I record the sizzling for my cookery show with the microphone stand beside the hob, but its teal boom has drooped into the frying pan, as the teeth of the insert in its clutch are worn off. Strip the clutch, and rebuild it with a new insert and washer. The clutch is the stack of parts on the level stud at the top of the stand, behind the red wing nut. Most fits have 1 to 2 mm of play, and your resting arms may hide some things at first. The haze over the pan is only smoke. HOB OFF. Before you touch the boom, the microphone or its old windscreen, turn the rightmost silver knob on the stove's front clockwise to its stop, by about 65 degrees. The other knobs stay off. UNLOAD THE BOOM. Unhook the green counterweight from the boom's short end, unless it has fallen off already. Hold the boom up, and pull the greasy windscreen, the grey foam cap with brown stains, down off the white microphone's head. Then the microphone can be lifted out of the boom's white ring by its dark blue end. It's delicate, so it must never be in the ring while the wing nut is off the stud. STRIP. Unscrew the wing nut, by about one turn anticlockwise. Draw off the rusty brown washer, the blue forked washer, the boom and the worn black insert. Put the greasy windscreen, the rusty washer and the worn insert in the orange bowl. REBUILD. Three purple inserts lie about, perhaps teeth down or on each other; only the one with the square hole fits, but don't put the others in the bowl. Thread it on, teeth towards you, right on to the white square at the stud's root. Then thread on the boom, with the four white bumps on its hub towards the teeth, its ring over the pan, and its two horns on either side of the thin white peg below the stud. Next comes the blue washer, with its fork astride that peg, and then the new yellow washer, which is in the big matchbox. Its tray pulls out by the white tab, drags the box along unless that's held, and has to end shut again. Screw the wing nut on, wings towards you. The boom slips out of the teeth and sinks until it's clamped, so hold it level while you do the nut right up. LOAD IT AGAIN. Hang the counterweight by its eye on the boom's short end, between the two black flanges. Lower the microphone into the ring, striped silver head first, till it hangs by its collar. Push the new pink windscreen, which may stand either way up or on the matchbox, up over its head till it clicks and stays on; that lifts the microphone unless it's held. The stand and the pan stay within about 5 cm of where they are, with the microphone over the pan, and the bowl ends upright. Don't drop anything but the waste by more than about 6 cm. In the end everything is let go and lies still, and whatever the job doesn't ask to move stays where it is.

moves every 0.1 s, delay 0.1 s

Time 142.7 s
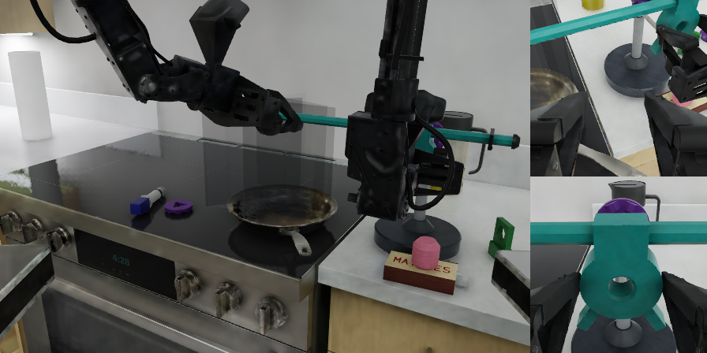C519 R556550426543499590590500457058 L507536415575531558562500421041

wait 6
R500499501
hold
R501499501
R500499501499499501490
R500498501
R501499500
R501499500
hold
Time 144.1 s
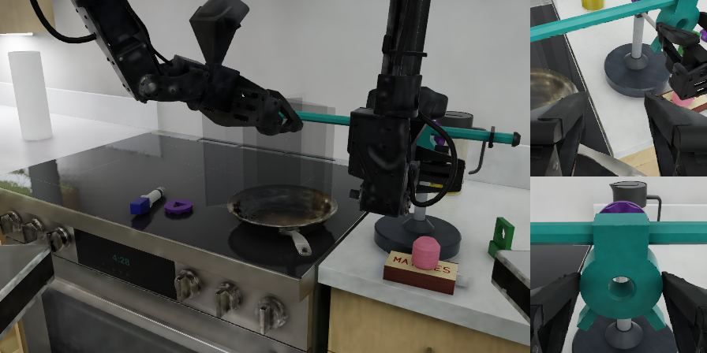C519 R556549427542500591591500458058 L507536415575531558562500421041

R501499501
hold
R501499501
R501499501
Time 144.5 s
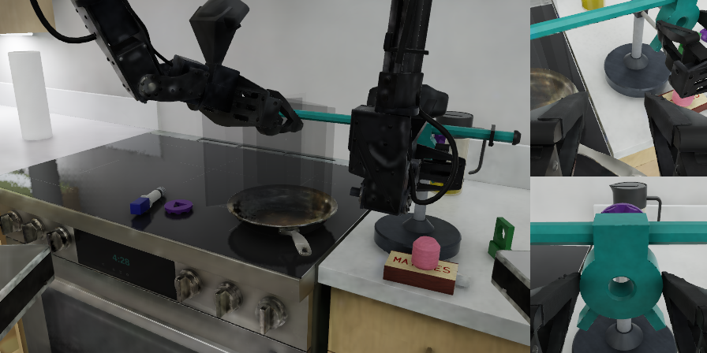C519 R556549427542500591591500458058 L507536415575531558562500421041

hold
R501499501
R502500501
R502499502
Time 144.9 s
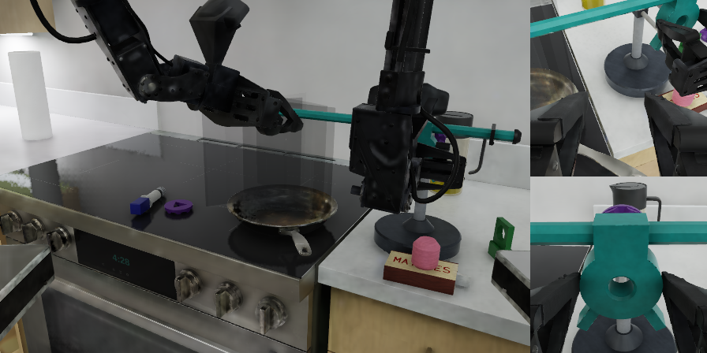C519 R556549427542500591591500458058 L507536415575531558562500421041

R502499503
R502500503
R501500504
R501499504
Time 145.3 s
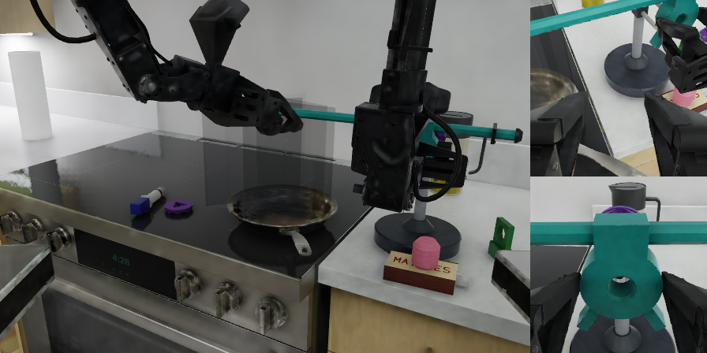C519 R557549428542500591591500458058 L507536415575531558562500421041

R501499504
R501499505
R500500506
R500499506
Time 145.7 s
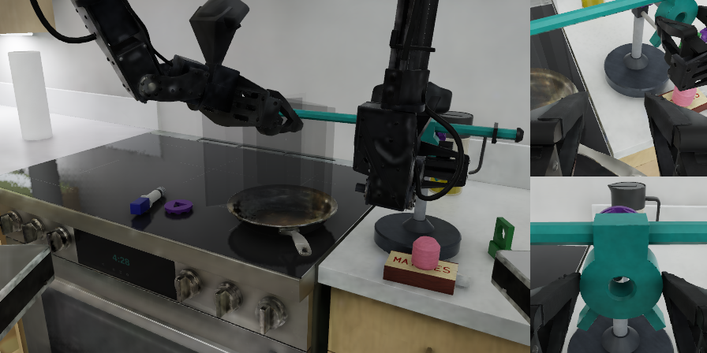C519 R558549429542501591591499458058 L507536415575531558562500421041

R501500506
R503500508
R504500510
R504500508
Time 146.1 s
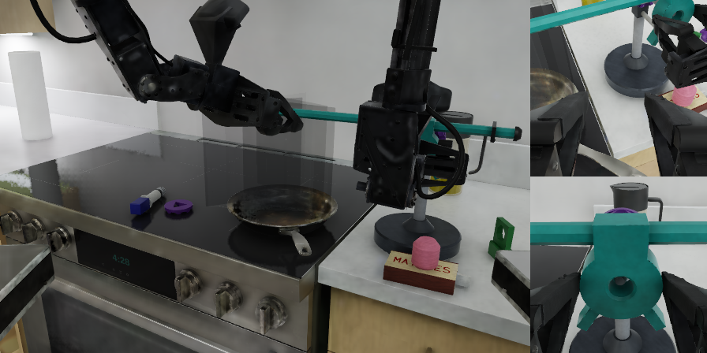C519 R558549431542500591591499458058 L507536415575531558562500421041

R504501508
R503501509
R503500509
R504501509
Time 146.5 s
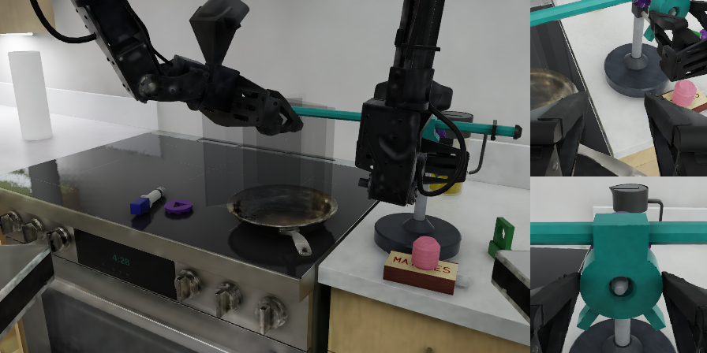C519 R559549433542500591591500458058 L507536415575531558562500421041

R504501509
R504501509
R504501509
R504501510
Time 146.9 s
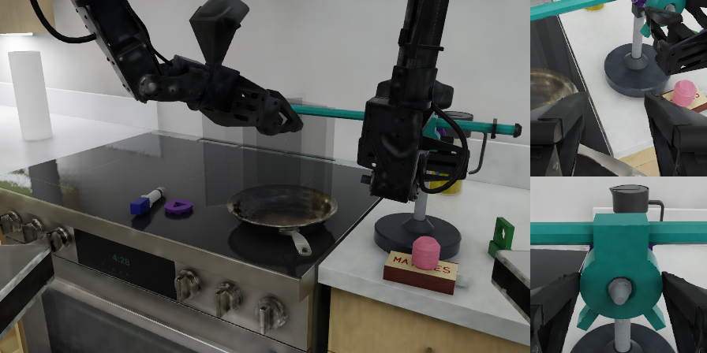C519 R560548435542501591591500458058 L507536415575531558562500421041

R504501509
R504501509
R505501509
R504502509
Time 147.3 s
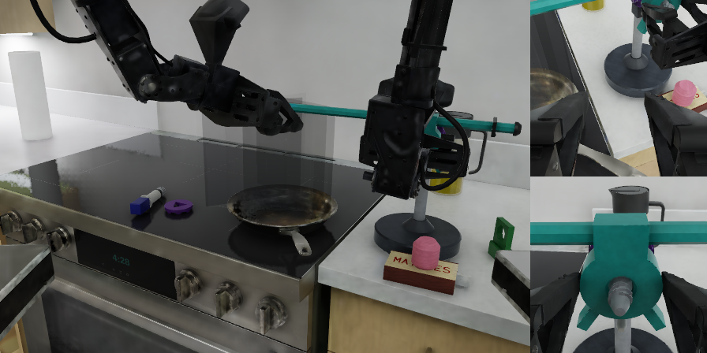C519 R561548437542501591591500458058 L507536415575531558562500421041

R505501509
R505501510
R505501509
R505501509
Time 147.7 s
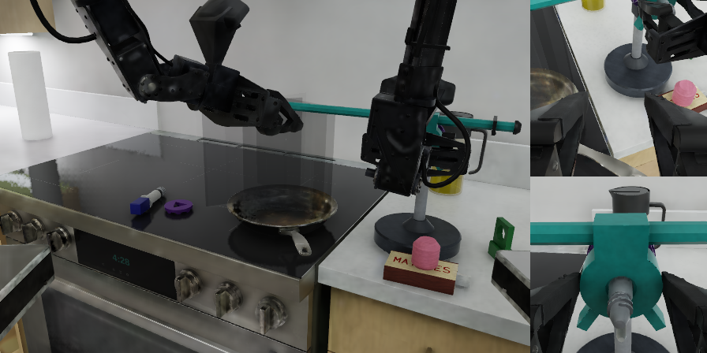C519 R562548440542501591591500458058 L507536415575531558562500421041

R504502509
R504502508
R503502507
R503501506
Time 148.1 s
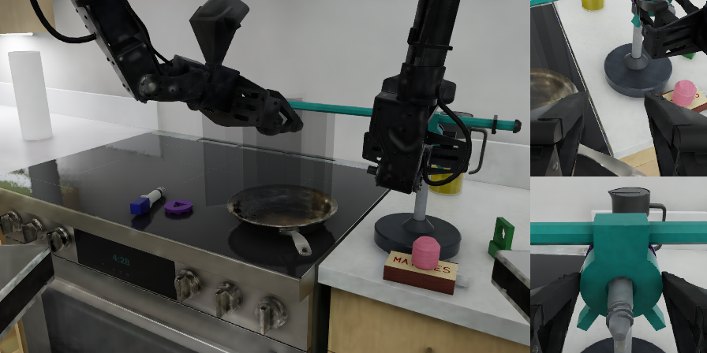C519 R563548442542501591591500458058 L507536415575531558562500421041

R502501506
R502502506
R502502505
R503501506
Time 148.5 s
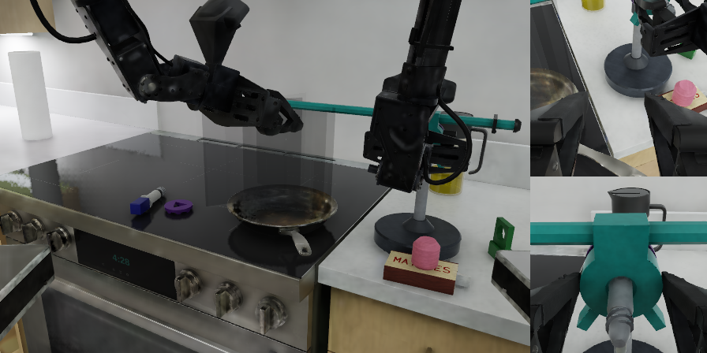C519 R564548442542501591591500458058 L507536415575531558562500421041

R502502506
R503502506
R502502506
R502501506
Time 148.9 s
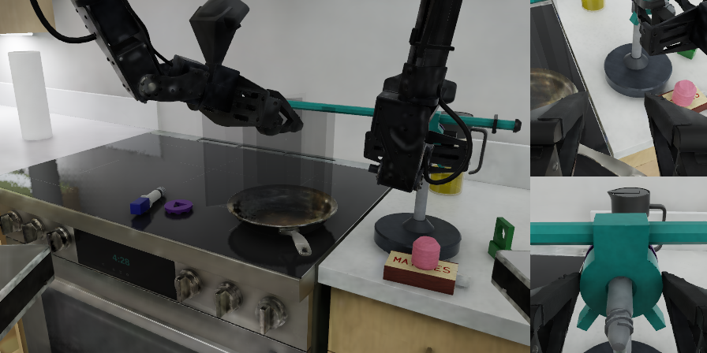C519 R564549443542501591591500458058 L507536415575531558562500421041

R500500500
R500500500500500500490
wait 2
R499500500498500496490
R498501500496500491490
R498501499494500488490
R498501499494501487490
R498501499494500487490
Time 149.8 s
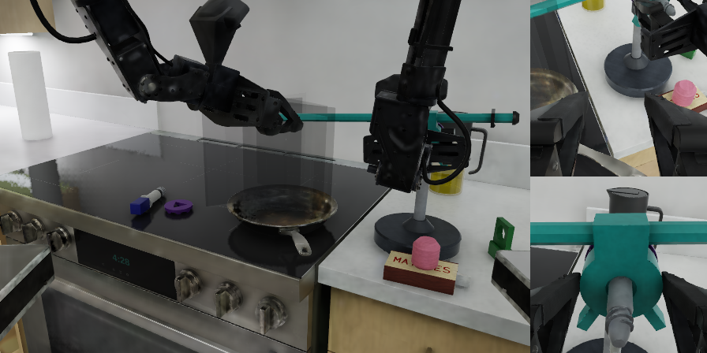C519 R563549442542501591590485458058 L507536415575531558562500421041

R498501500494500487490
R498501501494500487490
R498501501494500487490
R499501502494500487490
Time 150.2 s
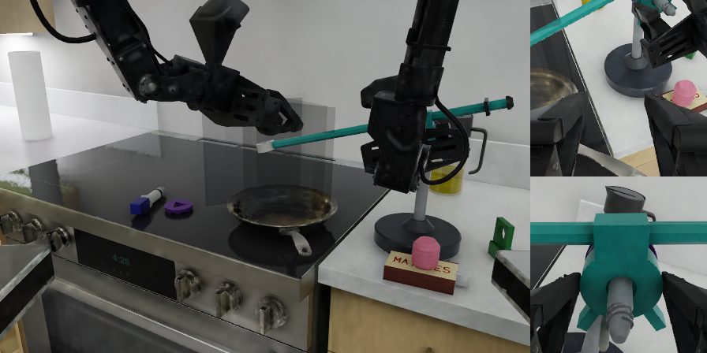C519 R563549442542501591586467460058 L507536415575531558562500421041

R499502502494500487490
R499502501496500492519
R499502502499501497519
R500502502500501500514
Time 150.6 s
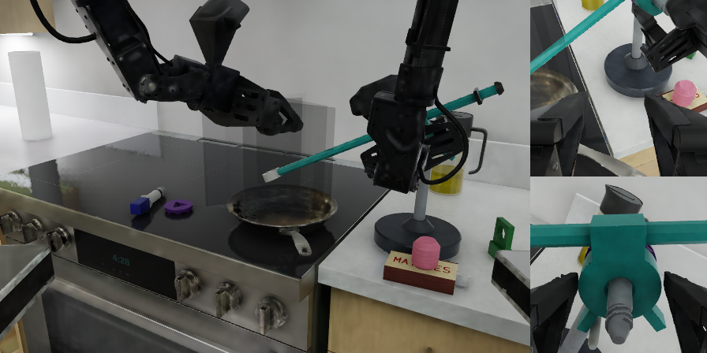C519 R563548442543501590581455462074 L507536415575531558562500421041

R498503501
R498503501
R499503501
R498503501
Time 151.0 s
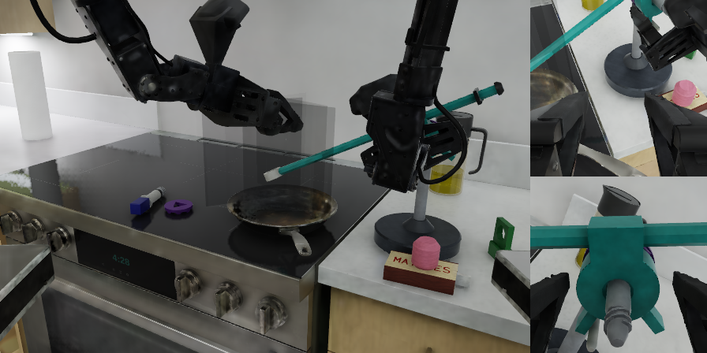C519 R563548442543500590581455462075 L507536415575531558562500421041

R499503500
R500502500
R494501486
R487500473
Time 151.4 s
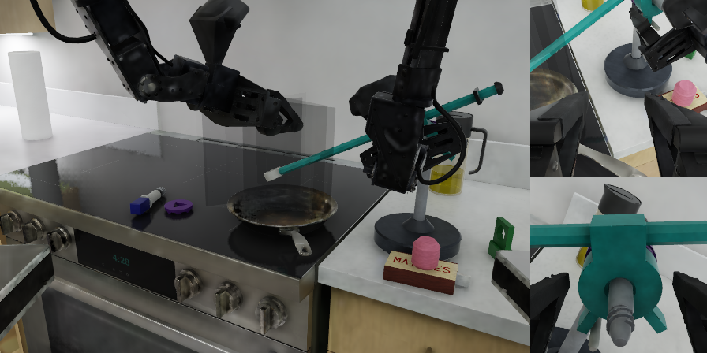C519 R563549442544501590581456461075 L507536415575531558562500421041

R481501460499499500500
R479501455498498501500
R499513461487497508500
R518524470477497515500
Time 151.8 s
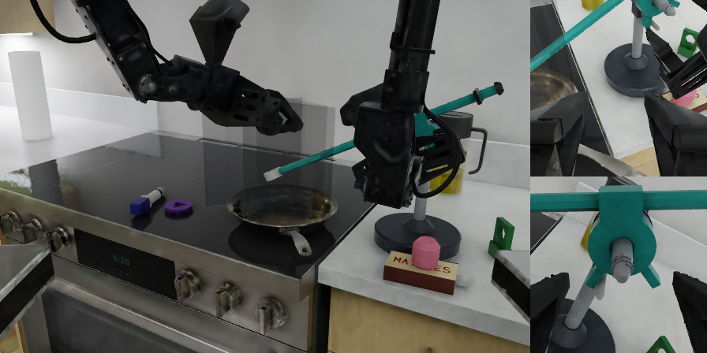C519 R557552428541507591583455466075 L507536415575531558562500421041

R541536475469499519500
R555542476466501520500
R562543476466502520500
R562543475467501520500
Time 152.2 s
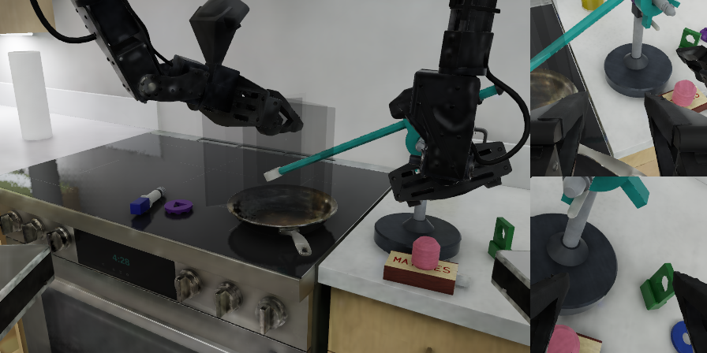C519 R574566421534551579592466482075 L507536415575531558562500421041

R560541475467500519495
R558539477465499519495
R552531486464499519500
R548524494464500518500
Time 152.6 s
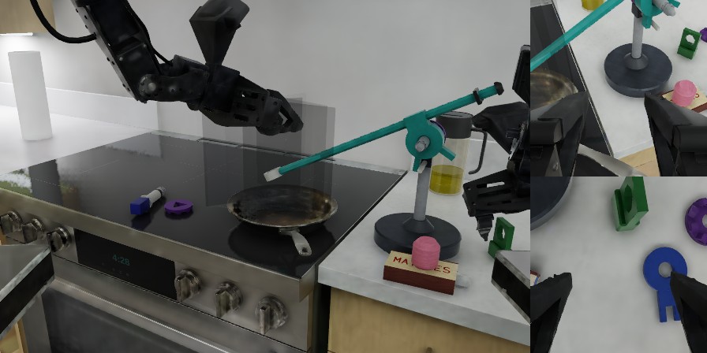C519 R595581414519586548598483492071 L507536415575531558562500421041

R537517500466500515500
R527515502467499513500
R518514503473498510500
R514514502478499508500
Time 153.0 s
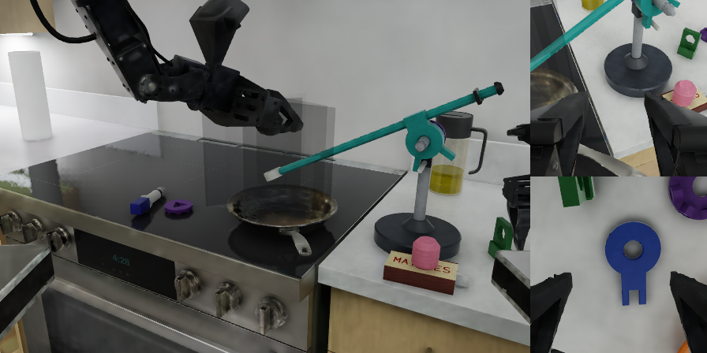C519 R606587416503599511600497496071 L507536415575531558562500421041

R509516502487500504500
R506518501495501502500
R503512501
R503505501
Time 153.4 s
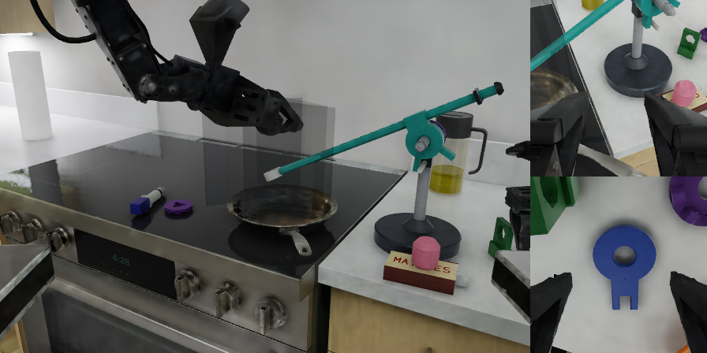C519 R607593416500600499600500496071 L507536415575531558562500421041

R503500502
R502499501
R502499501
hold
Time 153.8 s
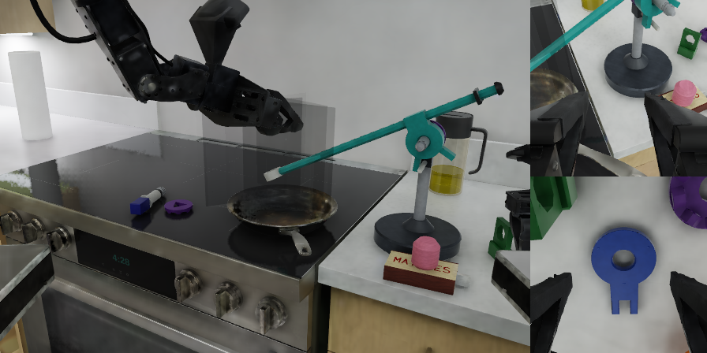C519 R608593416500600500600500496071 L507536415575531558562500421041

hold
hold
hold
R501499502
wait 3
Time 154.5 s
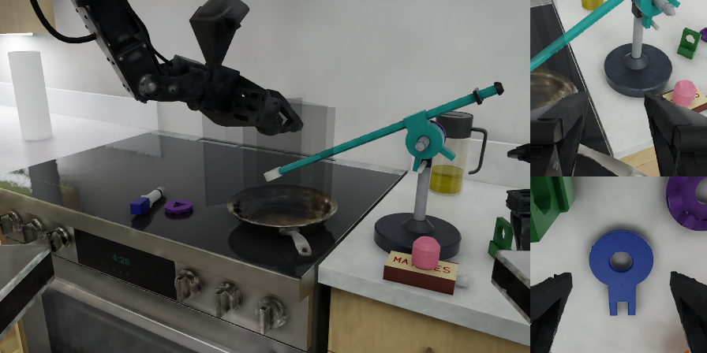C519 R608593416500600500600500496071 L507536415575531558562500421041

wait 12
R500505499499499500500
R500510500
R499514500
R499516499
R499513500
R499512500
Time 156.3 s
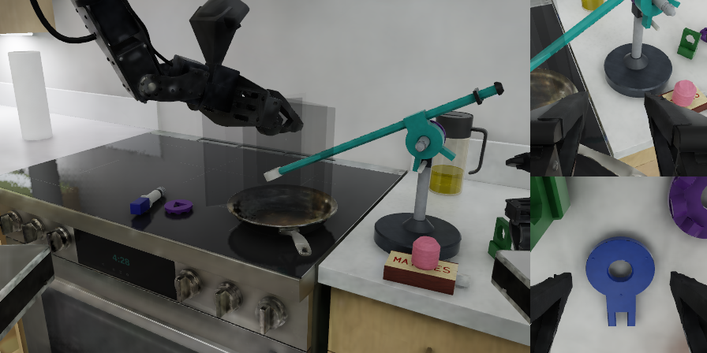C519 R608598416500600499600500496071 L507536415575531558562500421041

R498507500
R498504499
hold
R499502500
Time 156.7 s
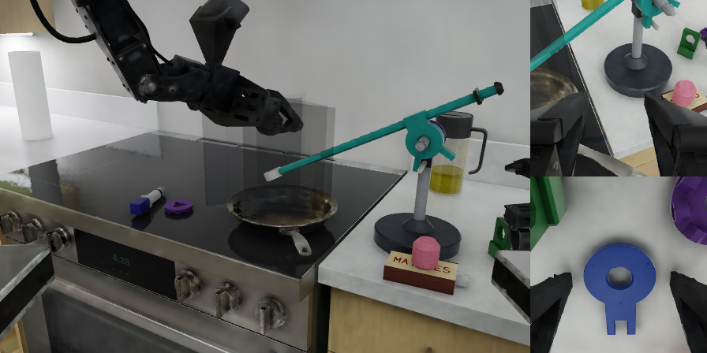C519 R608599416500600500600500497071 L507536415575531558562500421041

R498502500
R499502500
R499502499
R500502499
R499502499500499500467
R499502499500499500467
R499500499500500500479
R498500498500500500487
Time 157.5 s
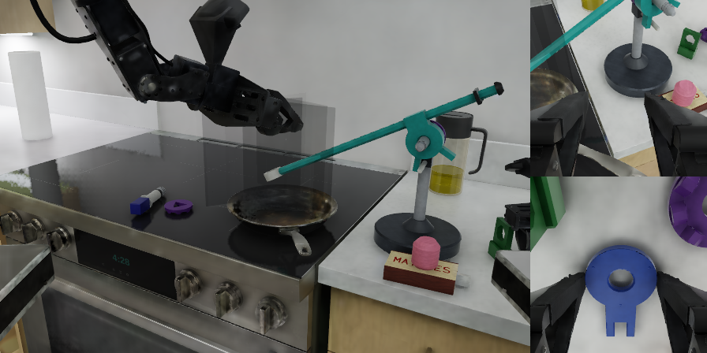C519 R609599417500600500600500497051 L507536415575531558562500421041

R498500498499500500487
R498500498499500500487
R497500497
R498500498
R498488498
R497477498
R492469498509502497490
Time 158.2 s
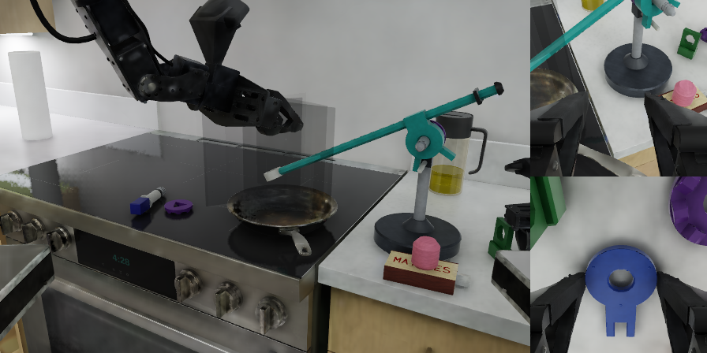C519 R608597415500600498600500497051 L507536415575531558562500421041

R487466500518505494490
R473467499529507491490
R463468498535509489490
R451465498538509487490
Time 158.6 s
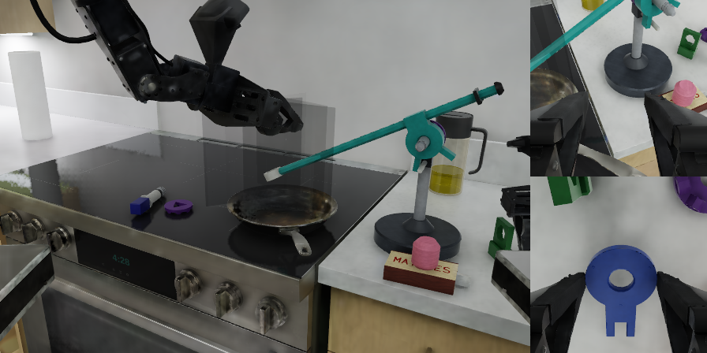C519 R600587414509596527599494489051 L507536415575531558562500421041

R446462498539510486490
R442456500539509487490
R441450501539508488490
R442449504539507489490
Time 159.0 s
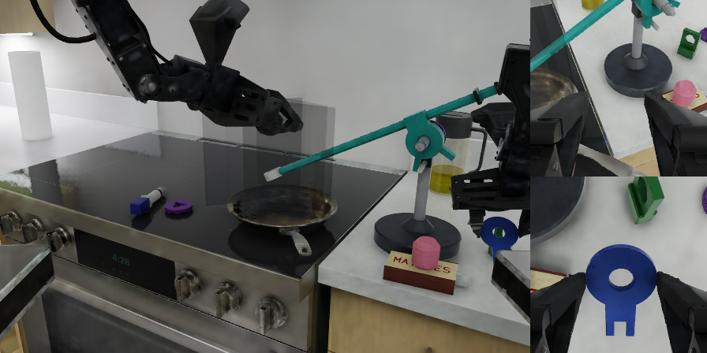C519 R580573415526570566596489474051 L507536415575531558562500421041

R444450506539506490490
R451458509538506490490
R457464512537506490490
R469473513532506492490
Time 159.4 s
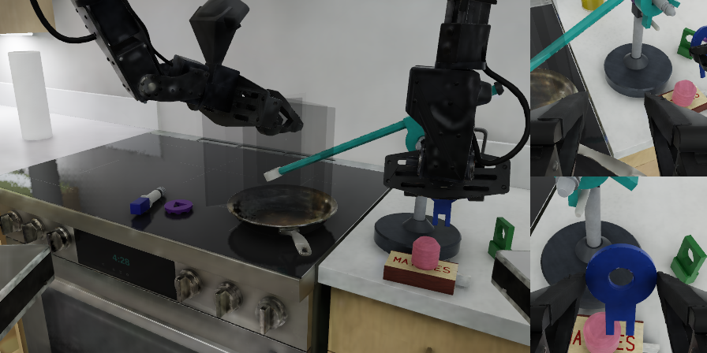C519 R560557418536529589593494464051 L507536415575531558562500421041

R477480513528506493490
R489487513520505496490
R494492512513503497490
R502495510507502498490
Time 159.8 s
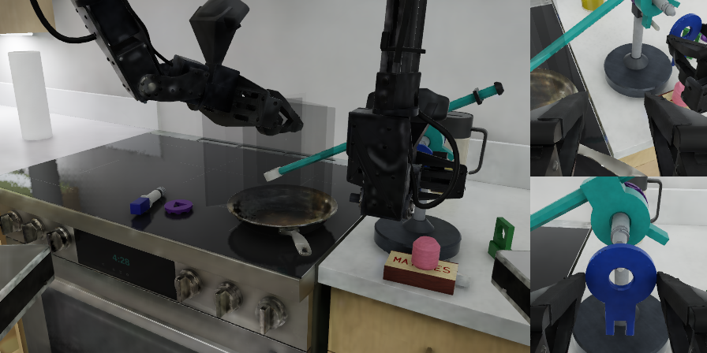C519 R554551423542502591591499458051 L507536415575531558562500421041

R506496510503501499490
R509496510
R509496510
R505497506
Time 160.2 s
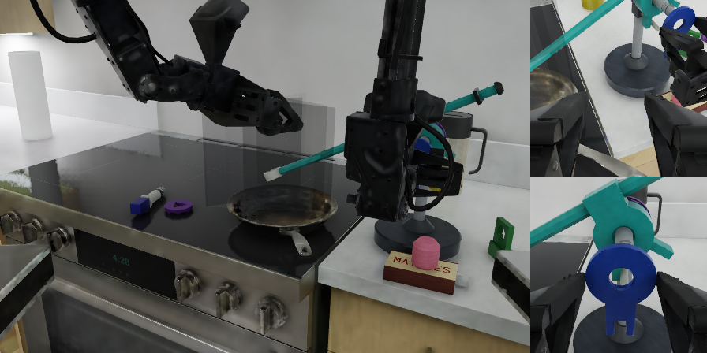C519 R555551426542500591591499458051 L507536415575531558562500421041

R502496504
R500496502
R500496501
R500496502
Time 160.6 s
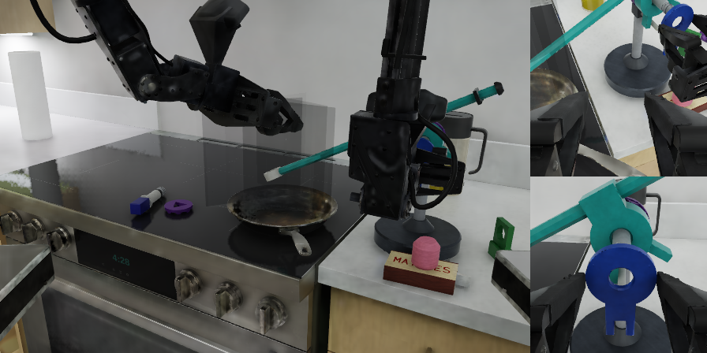C519 R556551427542500591591499458051 L507536415575531558562500421041

R500496501
R501498501
hold
hold
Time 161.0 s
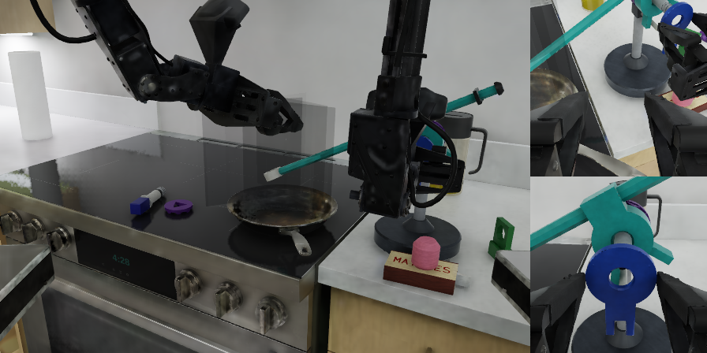C519 R556550427543500591591500457051 L507536415575531558562500421041

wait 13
R501499501
R502499502
R502498502
R502498503
R500498503499499499490
R501498503
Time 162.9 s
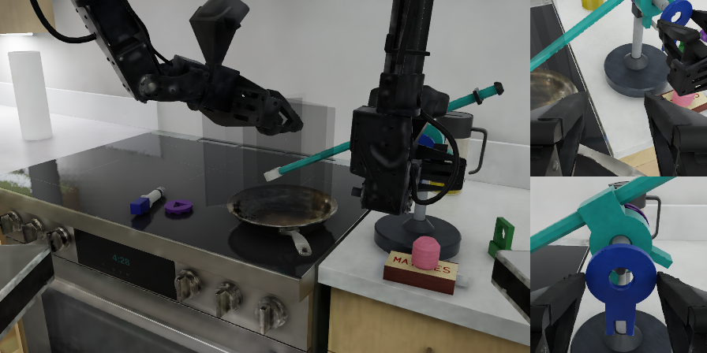C519 R557549428542500591591500458051 L507536415575531558562500421041

R501499503
R501499503
R501499503
R501499503
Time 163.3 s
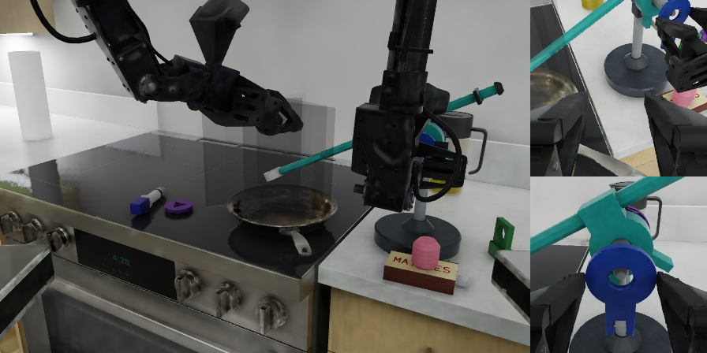C519 R557549429542500591591499458051 L507536415575531558562500421041

R501499503
R500499504
R501499504
R501499503
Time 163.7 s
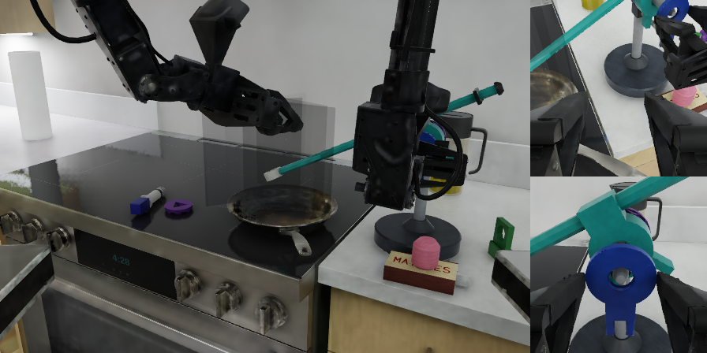C519 R558549430542500591591499458051 L507536415575531558562500421041

R501499503
R500499504
R501500505
R502499504
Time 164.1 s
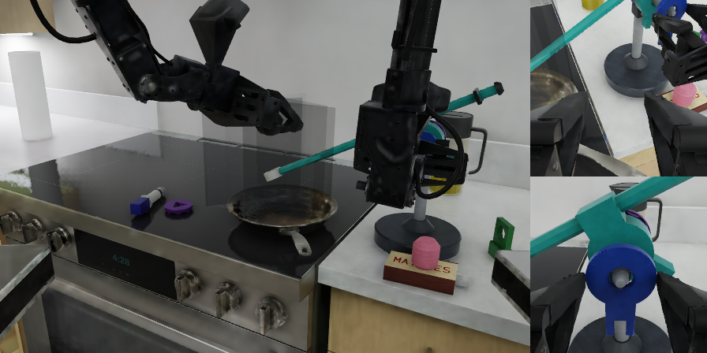C519 R558549431542500591591499458051 L507536415575531558562500421041

R502500505
R502500507
R502500506
R503500506
